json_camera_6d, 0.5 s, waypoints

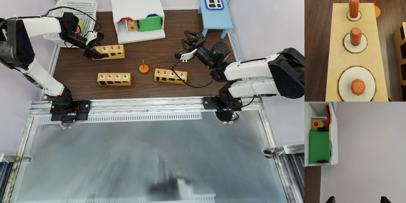R 158 -306 710, -62 -75 24, 5 -34 -94, 49. L -278 -270 815, 71 24 66, 6 92 -40, 52. Camera 746, 0 -39 -92
{"right": {"position": [0.158, -0.306, 0.710], "rotation": [-0.782, 0.574, -0.244, 0.046, -0.337, -0.940], "gripper": 0.049}, "left": {"position": [-0.278, -0.270, 0.815], "rotation": [0.704, -0.323, -0.633, 0.062, 0.915, -0.398], "gripper": 0.052}}

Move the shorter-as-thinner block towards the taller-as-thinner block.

{"right": {"position": [0.214, -0.303, 0.706], "rotation": [-0.856, 0.478, -0.195, -0.018, -0.405, -0.914], "gripper": 0.050}, "left": {"position": [-0.235, -0.296, 0.762], "rotation": [0.698, -0.397, -0.596, 0.166, 0.899, -0.405], "gripper": 0.011}}
